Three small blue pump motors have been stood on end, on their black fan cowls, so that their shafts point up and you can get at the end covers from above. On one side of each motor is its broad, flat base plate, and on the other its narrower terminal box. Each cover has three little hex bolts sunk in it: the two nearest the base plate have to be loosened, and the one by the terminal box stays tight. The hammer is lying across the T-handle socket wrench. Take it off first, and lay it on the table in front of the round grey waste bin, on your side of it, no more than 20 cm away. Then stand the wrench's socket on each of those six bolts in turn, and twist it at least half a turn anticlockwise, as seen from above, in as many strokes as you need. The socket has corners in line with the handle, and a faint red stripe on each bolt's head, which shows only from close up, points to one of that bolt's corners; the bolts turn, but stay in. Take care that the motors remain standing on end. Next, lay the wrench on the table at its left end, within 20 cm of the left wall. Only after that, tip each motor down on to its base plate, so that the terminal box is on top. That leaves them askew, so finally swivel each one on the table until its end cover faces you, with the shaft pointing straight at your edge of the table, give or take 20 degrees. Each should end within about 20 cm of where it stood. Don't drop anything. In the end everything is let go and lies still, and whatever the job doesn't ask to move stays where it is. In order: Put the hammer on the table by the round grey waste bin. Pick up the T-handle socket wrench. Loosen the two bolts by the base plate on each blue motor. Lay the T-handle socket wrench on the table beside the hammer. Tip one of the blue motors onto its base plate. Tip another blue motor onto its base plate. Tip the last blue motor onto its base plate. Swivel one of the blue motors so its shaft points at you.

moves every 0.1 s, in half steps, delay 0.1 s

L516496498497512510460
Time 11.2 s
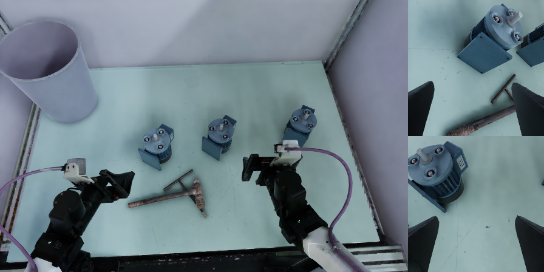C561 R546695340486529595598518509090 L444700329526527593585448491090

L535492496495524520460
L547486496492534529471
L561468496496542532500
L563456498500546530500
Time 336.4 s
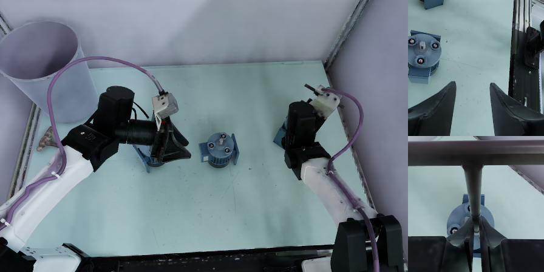C561 R585684371555531578581506441007 L496663331594533510521468408039

R517522496497516494494
R519520496497516494494
R517522496495514493494
R517524494495514493494
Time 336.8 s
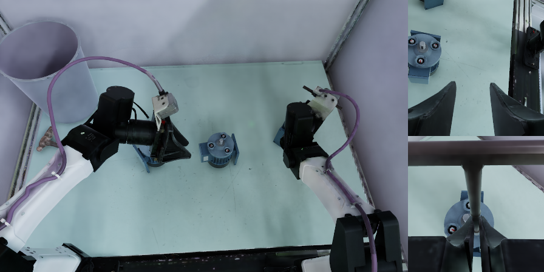C561 R585686371555532577580504441007 L496663331594533510521468408039

R517518494497514494494
R517514494497514494494
R517510494499514494494
R517506496499514494494
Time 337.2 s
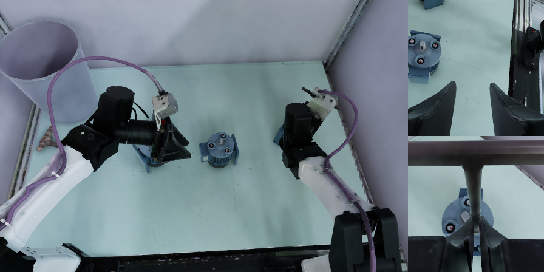C561 R585688371555533577580503441007 L496663331594533510521468408039

R517506496499514494494
R517506496499514494494
R517504496499512494494
R512498498501510496494
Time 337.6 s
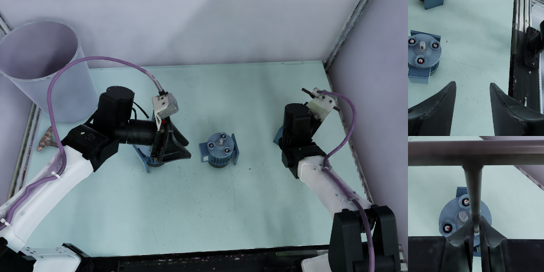C561 R586690370558534574579501438007 L496663331594533510521468408039

R508492497503508496494
R506490499504504499494
R502492502
R499494504
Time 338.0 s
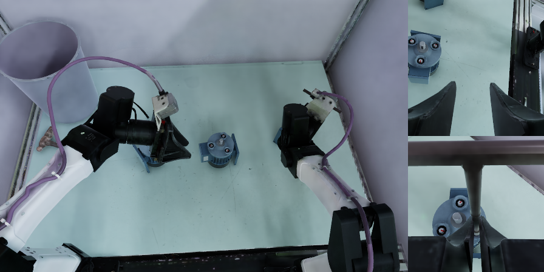C561 R587689370561532573577500436007 L496663331594533510521468408039

R500496502
hold
hold
hold
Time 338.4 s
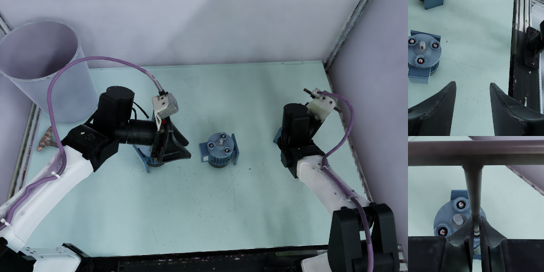C561 R587689370561532573577501436007 L496663331594533510521468408039

hold
R500504500
R500508502496500499494
R498512502
R498516502494500499494
R500520502494500499494
R500520502492500499494
R500520502494500499494
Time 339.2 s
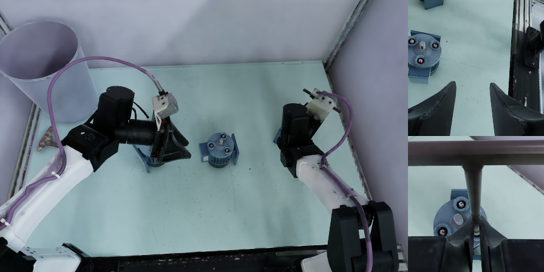C561 R587690370561532572577500436007 L496663331594533510521468408039

R500520502494500499494
R500520502494500499494
R500520502494500499494
R500520500492500499494
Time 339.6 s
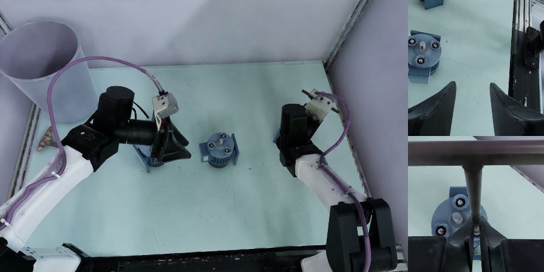C561 R587692371561533572576499436007 L496663331594533510521468408039

R498522500492500499494
R498524500492498499494
R498528502490498499494
R498530502490498499494
R500500500500500500494
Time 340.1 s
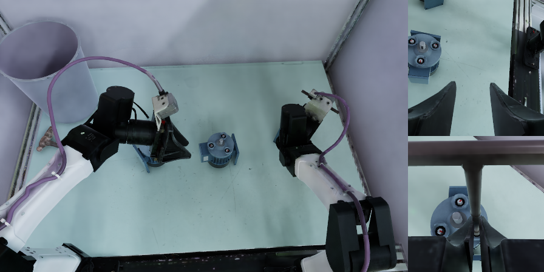C561 R587692371562533572576499435007 L496663331594533510521468408039

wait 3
R499520494490498499494
R498540486482496500494
R493520495488486500494
R485502506496474501494
R478500511496460501494
R470500514499448504494
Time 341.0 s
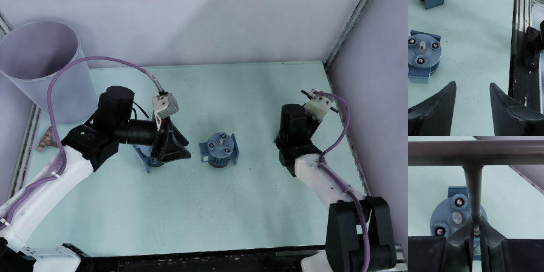C561 R587692371559533574579496439007 L496663331594533510521468408039

R468502514499440504494
R466504512501434504494
R464498511504430503494
R461492509506428503494
